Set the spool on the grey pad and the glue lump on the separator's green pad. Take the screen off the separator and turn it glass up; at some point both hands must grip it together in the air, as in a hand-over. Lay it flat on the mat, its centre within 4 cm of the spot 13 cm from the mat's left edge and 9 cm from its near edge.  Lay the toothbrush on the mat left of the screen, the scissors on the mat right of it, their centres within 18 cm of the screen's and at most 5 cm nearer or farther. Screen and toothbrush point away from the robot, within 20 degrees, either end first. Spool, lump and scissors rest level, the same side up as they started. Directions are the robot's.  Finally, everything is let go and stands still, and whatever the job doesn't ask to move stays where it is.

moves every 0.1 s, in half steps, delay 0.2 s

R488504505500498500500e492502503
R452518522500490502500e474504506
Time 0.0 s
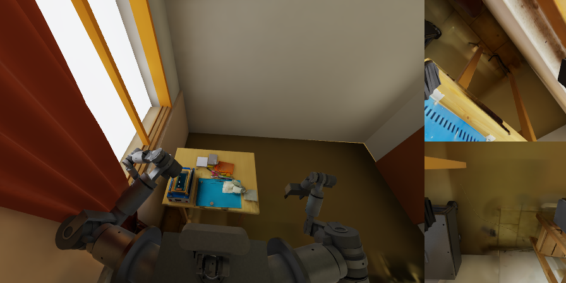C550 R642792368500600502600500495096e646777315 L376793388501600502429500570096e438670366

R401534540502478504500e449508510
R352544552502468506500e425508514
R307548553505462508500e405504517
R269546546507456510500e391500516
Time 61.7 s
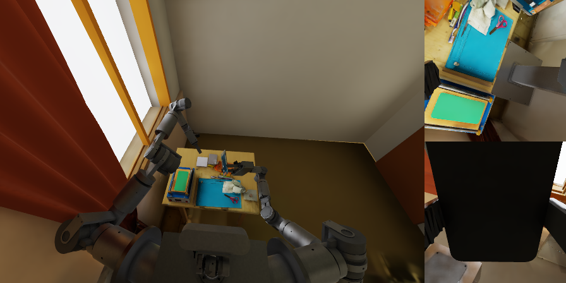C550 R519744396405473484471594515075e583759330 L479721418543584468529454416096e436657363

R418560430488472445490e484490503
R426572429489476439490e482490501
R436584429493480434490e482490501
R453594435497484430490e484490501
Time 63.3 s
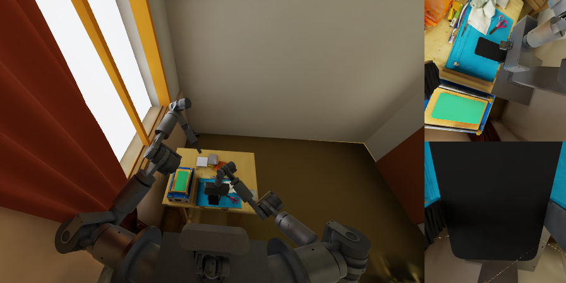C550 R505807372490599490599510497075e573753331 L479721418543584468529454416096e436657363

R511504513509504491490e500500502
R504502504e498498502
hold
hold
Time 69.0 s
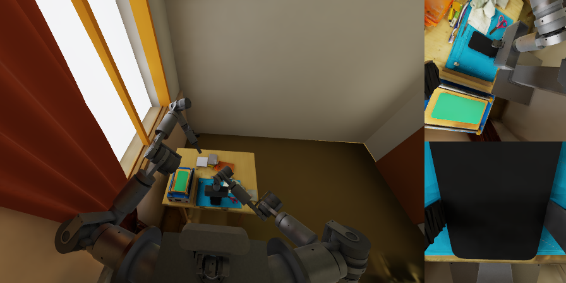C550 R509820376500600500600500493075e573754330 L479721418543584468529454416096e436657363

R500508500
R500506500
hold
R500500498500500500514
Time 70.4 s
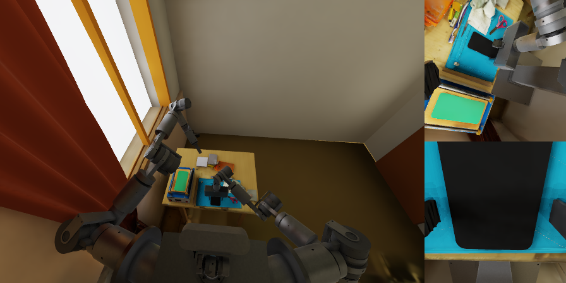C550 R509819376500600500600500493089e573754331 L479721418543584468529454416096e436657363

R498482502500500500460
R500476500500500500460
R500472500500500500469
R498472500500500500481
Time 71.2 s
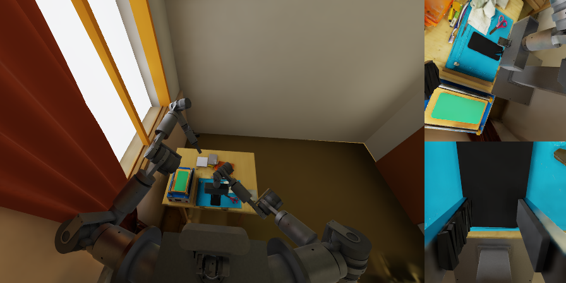C550 R509809376501600499600499493035e573751333 L479721418543584468529454416096e436657363

hold
R496502502502498502500e502504498
R485508513505490508500e504508496
R472516524509482513500e506512494
R463520535515476517500e509516489
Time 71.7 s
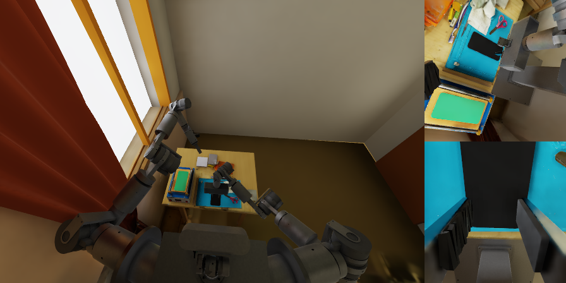C550 R508809377499600501600501495035e573752332 L479721418543584468529454416096e436657363

R455522546522468520500e511520487
R450520552526464522500e513524485
R448516556530464520500e513524483
R448510560536462519500e513524481
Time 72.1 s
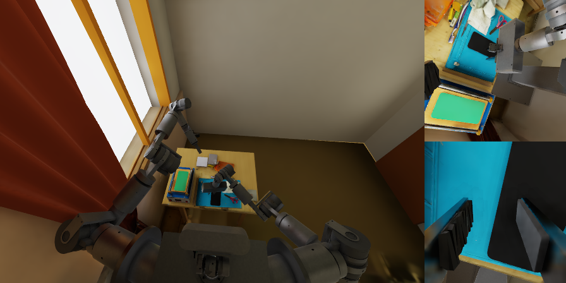C550 R498813386483598513597515518035e575755330 L479721418543584468529454416096e436657363

R450504560539462517500e515528481
R458498557541466515500e515526481
R466490555541470513500e515524481
R474488550539474509500e513522481
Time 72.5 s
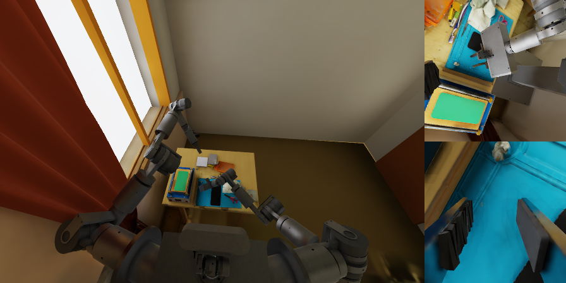C550 R487814400463587532585518550035e577760326 L479721418543584468529454416096e436657363

R479486544537478505500e511518485
R486486533530484504500e509514487
R494488523522488502500e507512489
R497494512512494501500e504506494
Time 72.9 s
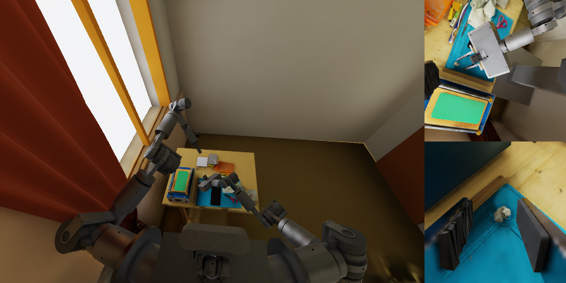C550 R481810410450573547573505568035e580765323 L479721418543584468529454416096e436657363

R500498504e500502498
R500500502
hold
hold
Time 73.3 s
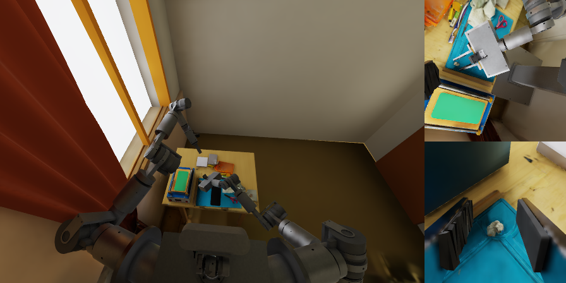C550 R481809413448568551570500571035e581766321 L479721418543584468529454416096e436657363

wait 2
R498512500500500500495
R498524500500500500495
R498526500
R498518498
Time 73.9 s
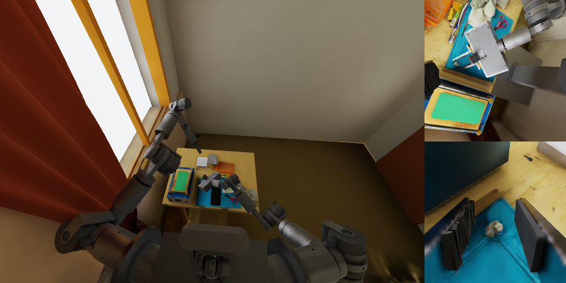C550 R480811413448568551570500571032e581766321 L479721418543584468529454416096e436657363

R498516498
R498520500
R498520500
R498516500
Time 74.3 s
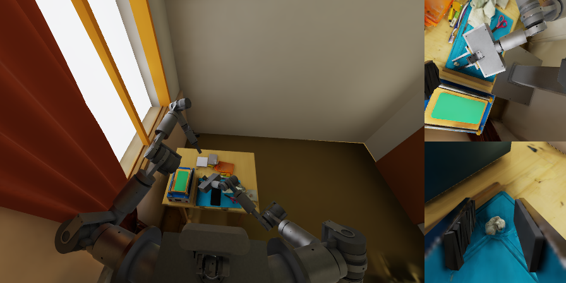C550 R480815413448568551570500571031e581766321 L479721418543584468529454416096e436657363

R498514500
R500508500
R500506500
R500508500
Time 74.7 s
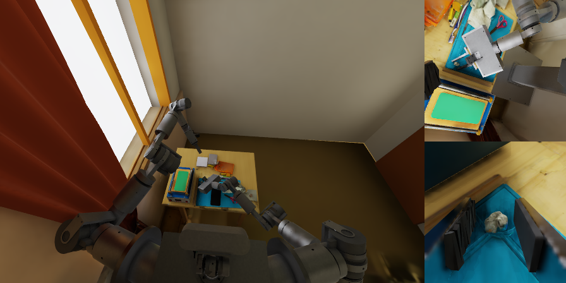C550 R480818413448568551570500571031e580766321 L479721418543584468529454416096e436657363

R500510498
R500510498e507500510
R500506500e507498510
hold
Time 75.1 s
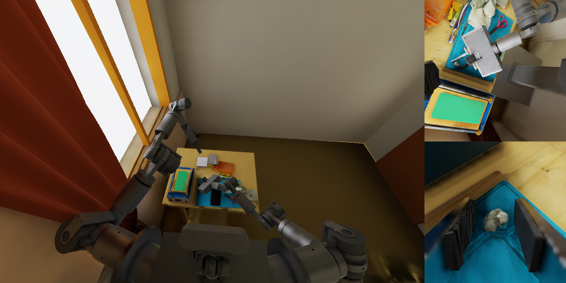C550 R479820413448568551570500571031e580766321 L479721418543584468529454416096e436657363

R500500500500500500495
R500500500500500500495
R500500500500500500495
R500500500500500500495
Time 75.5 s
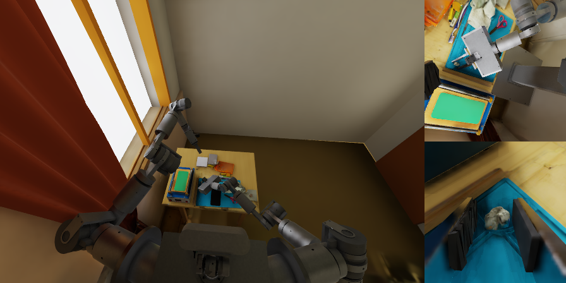C550 R480820413448568551570500571027e581766322 L479721418543584468529454416096e436657363

R500500500500500500495
R500500500500500500495
R500500500500500500495
R500500500500500500495
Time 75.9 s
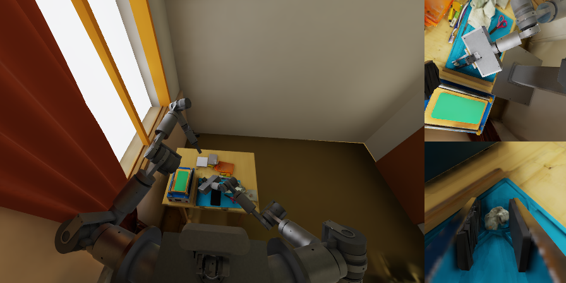C550 R480820413448568551570500571021e581766322 L479721418543584468529454416096e436657363

R500500500500500500495
R500500500500500500495
R500500500500500500495
R500500500500500500495
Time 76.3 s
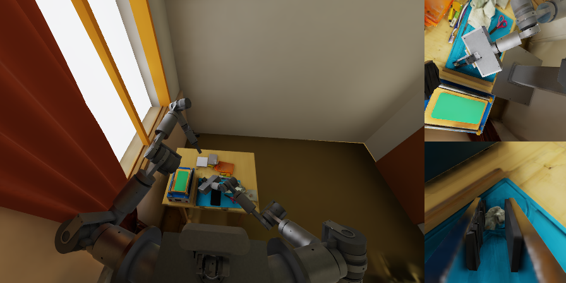C550 R480820413448568551570500571014e581766322 L479721418543584468529454416096e436657363

R500500500500500500495
R500500500500500500495
R500488500500500500508
R500476500
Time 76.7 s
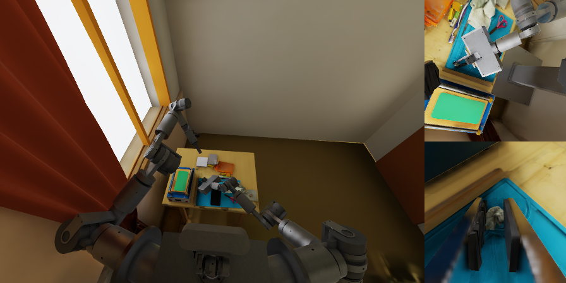C550 R480820413448568551570500571013e581766322 L479721418543584468529454416096e436657363

R500472500
R500480502
R500490502
hold
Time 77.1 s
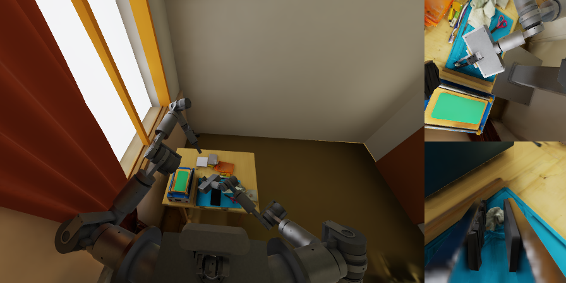C550 R479816413448568551570500571014e581766322 L479721418543584468529454416096e436657363

hold
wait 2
R496484498500498500500e498496504
R481440493500490500500e495488514
R469392484500482500500e492476527
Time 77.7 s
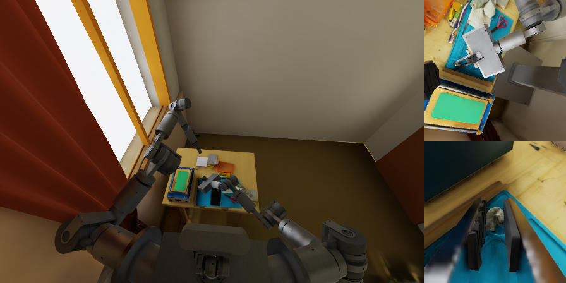C550 R479815413448568551570500572014e581765323 L479721418543584468529454416096e436657363

R468370476502478500500e490472531
R474380474502480500500e492474529
R482420479502486500500e493480519
R493466492502494502500e498492506
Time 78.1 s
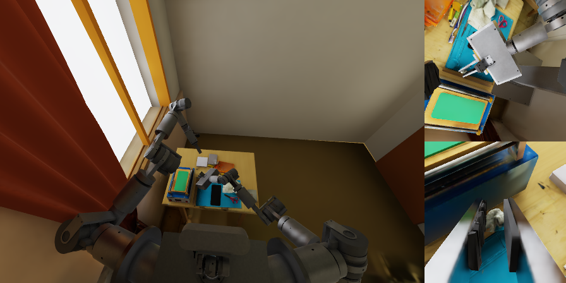C550 R474793409442569543560500580014e580762327 L479721418543584468529454416096e436657363

R498494498
hold
hold
hold
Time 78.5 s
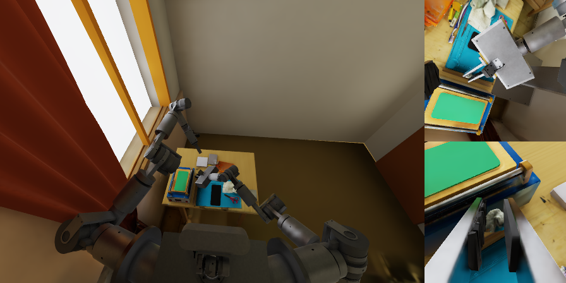C550 R473786407440568541556500583014e579759329 L479721418543584468529454416096e436657363

R486500495500496500500e492492505
R448498482500490500500e475474510
R413496471498482500500e455454515
R399494466500480500500e445440518
R406494471502482500500e447438514
R428496479502486498500e455446509
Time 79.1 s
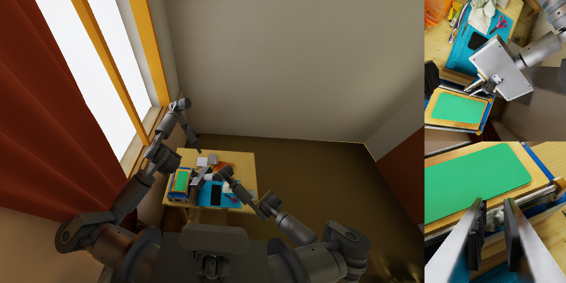C550 R460786402436568535548501587014e573753331 L479721418543584468529454416096e436657363

R459496489500494498500e470464506
R484496495e488486501
hold
hold
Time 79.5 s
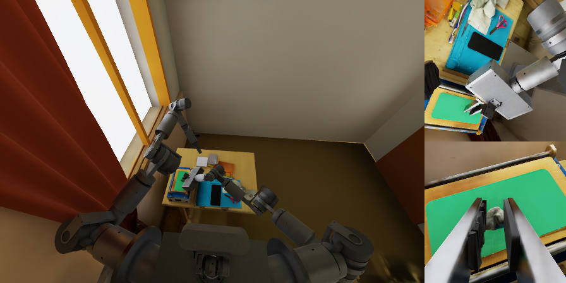C550 R447785399434569530542500591014e565744333 L479721418543584468529454416096e436657363

hold
hold
R500512500500500500490
R500524500
R500528500
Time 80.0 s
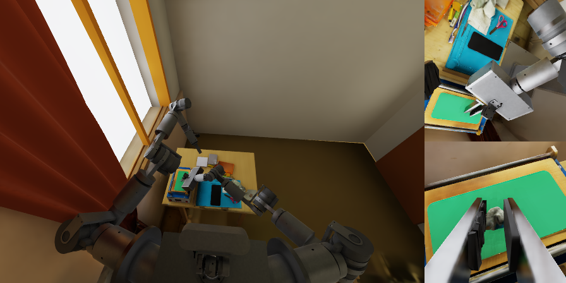C550 R447786399434569530542500591013e565744333 L479721418543584468529454416096e436657363

R500520500
R500512498
R500510498
R500508500
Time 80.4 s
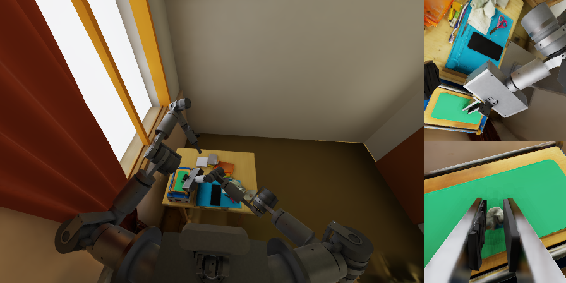C550 R447790399434569530542500591013e565744332 L479721418543584468529454416096e436657363

R500508500
R500504500
hold
R500500500500498500516
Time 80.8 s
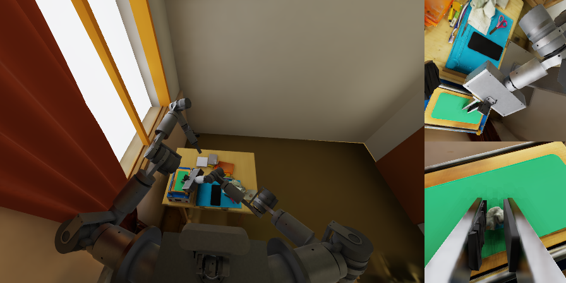C550 R447792399434569530542500591013e565745332 L479721418543584468529454416096e436657363

R500500500500498500516
R500500500500500500507
hold
hold
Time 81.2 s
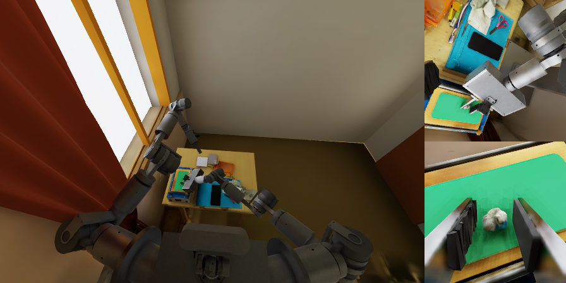C550 R447792399434569530541500591029e565745332 L479721418543584468529454416096e436657363

hold
R508492495
R515484493
R520482494
R518480495
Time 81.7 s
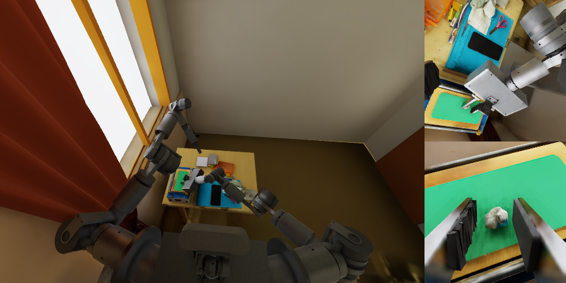C550 R448791398434569530541500591029e566746332 L479721418543584468529454416096e436657363

R514486495
R514486495
R515482493
R516484495
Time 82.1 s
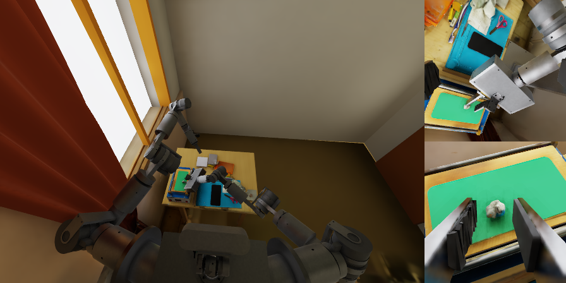C550 R451787397434569530541500591029e569749332 L479721418543584468529454416096e436657363

R516484495e510514493
R517482493e510516493
R514484493
R508492497
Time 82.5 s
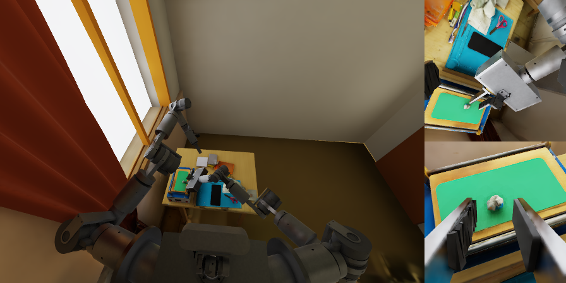C550 R454783395434569530541500591029e572751332 L479721418543584468529454416096e436657363

hold
hold
hold
R504502504e502502500
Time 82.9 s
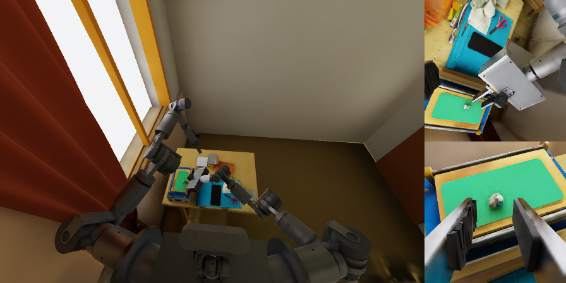C550 R456782394434569530541500591029e573752332 L479721418543584468529454416096e436657363

R515510513502498498500e506502502
R528520526502496496500e511502507
R541530537500494494500e515500511
R554538546499492492500e519500515
R564542551499490492500e523500516
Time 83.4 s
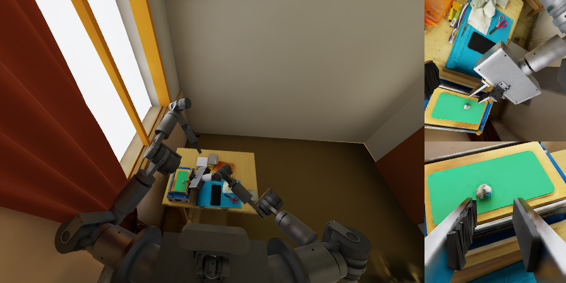C550 R460785398435570529539498592029e575753333 L479721418543584468529454416096e436657363

R570544553500488494500e527500518
R574544552500486496500e529500518
R578544548500486496500e530500520
R578542544500486498500e532500520
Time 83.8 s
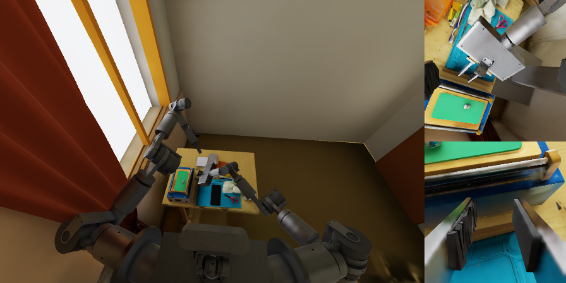C550 R474794409436573523530496595029e580753336 L479721418543584468529454416096e436657363

R575538540500484500500e532498520
R573534537500486504500e531498518
R567528531502488506500e531500516
R558526524502488504500e529500514
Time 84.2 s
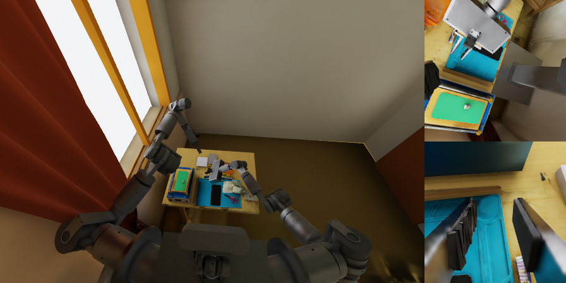C550 R490802418434574515518496598029e586752340 L479721418543584468529454416096e436657363

R550520520502490504500e523496514
R539512517502492506500e519498511
R529510512502494504500e515498507
R519506507e508498505
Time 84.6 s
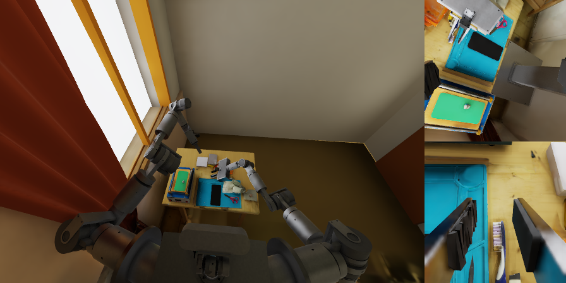C550 R502807423430571511510494599029e592752343 L479721418543584468529454416096e436657363

R506502502e504500502
hold
hold
hold
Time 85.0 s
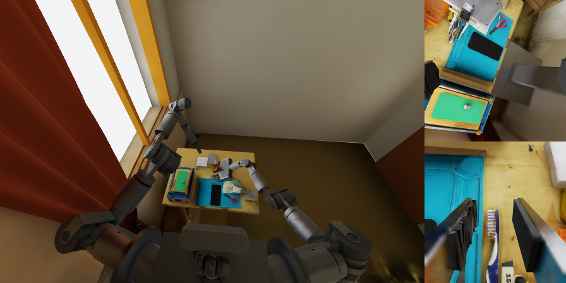C550 R505808424429570510508494599029e594752344 L479721418543584468529454416096e436657363

hold
R500512500500498502494
R498524500500498502494
R498526500
R498520500
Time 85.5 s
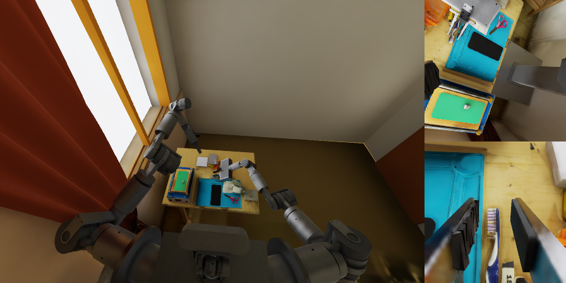C550 R505810424429570510507494600025e594752344 L479721418543584468529454416096e436657363

R498520500
R498524500
R498526500
R498520498502500500500
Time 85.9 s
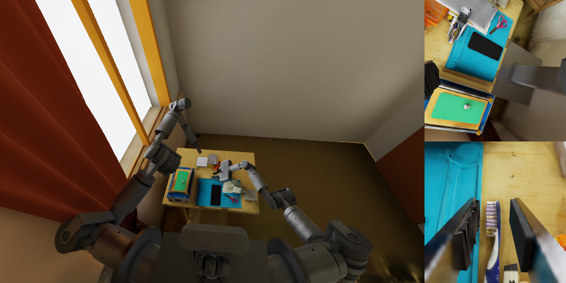C550 R505815424429570510507494600024e593751345 L479721418543584468529454416096e436657363

R498512498
R500510498
R500508500
R500508500
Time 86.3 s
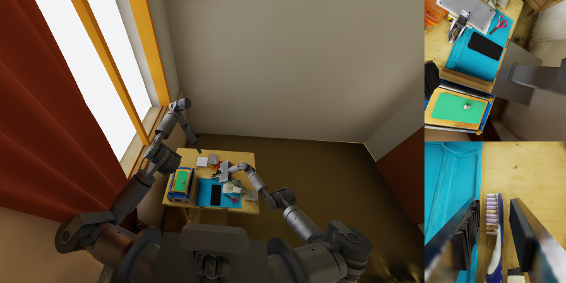C550 R504819424429570510507493599024e592751345 L479721418543584468529454416096e436657363

hold
hold
R498500500500498500476
R498500500500498500476
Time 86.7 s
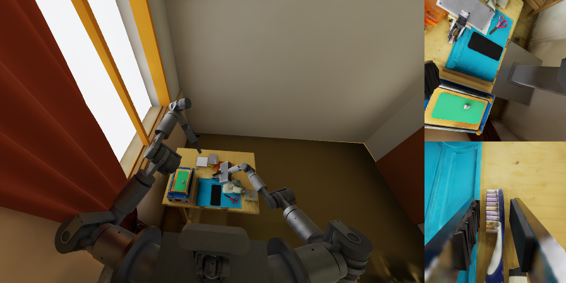C550 R504820424429570510507493599024e592750345 L479721418543584468529454416096e436657363

R500498500500500500487
R500500500500500500487
R500502500500500500487
R500488500
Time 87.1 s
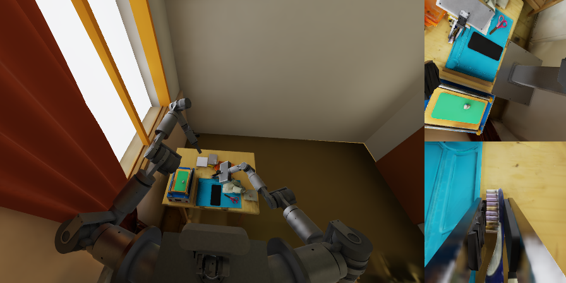C550 R504820424429570510507493599014e592750345 L479721418543584468529454416096e436657363

R500476500
R500474500
R500476500
R502476500
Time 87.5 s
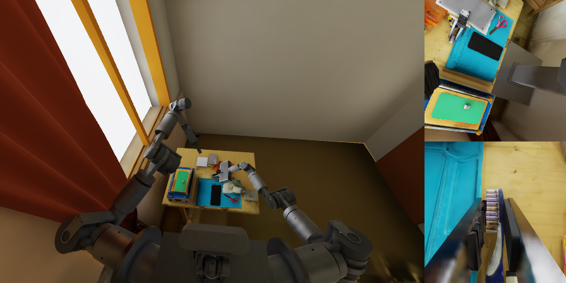C550 R504817424429569510507493599014e592751345 L479721418543584468529454416096e436657363

R502474500
R500474502
R500476502
R500486500
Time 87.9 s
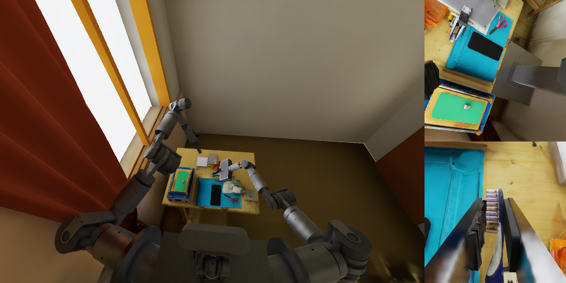C550 R504811424429569510507493600014e593752344 L479721418543584468529454416096e436657363

hold
hold
hold
R494502496498516500490
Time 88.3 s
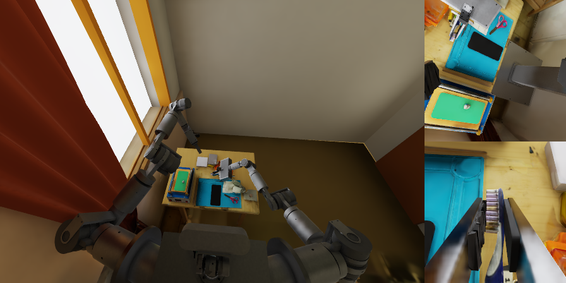C550 R504809424429569510507493599014e593753343 L479721418543584468529454416096e436657363

R487502491498534502490
R487506483498536502490
R487508483496536502490
R485506485498536502490
R485504483498536502490
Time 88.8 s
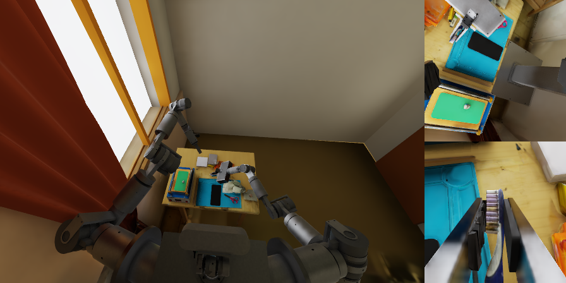C550 R502809423432569526530495595014e593763334 L479721418543584468529454416096e436657363

R485504483498536504490
R483504485498536504490
R483504483496536502490
R483500483496536502490
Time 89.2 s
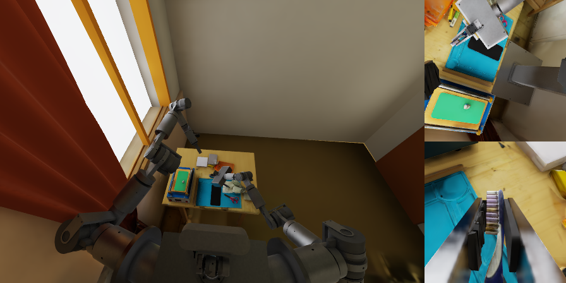C550 R499810420441568543556497583014e590770322 L479721418543584468529454416096e436657363

R483500485498536504490
R483502485498536504490
R483502483496536502490
R483500483496536502490
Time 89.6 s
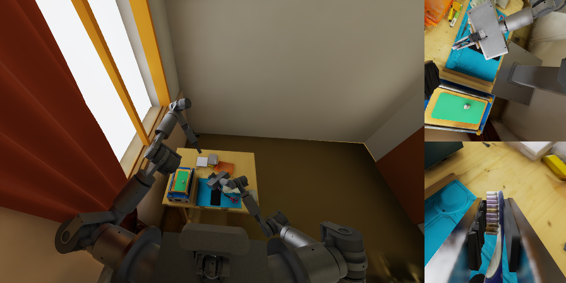C550 R496811418454568557577500563014e582771312 L479721418543584468529454416096e436657363

R483500483498536504490
R481500483498536504490e461480487
R481500483496536502490e462474501
R485498489498536502490
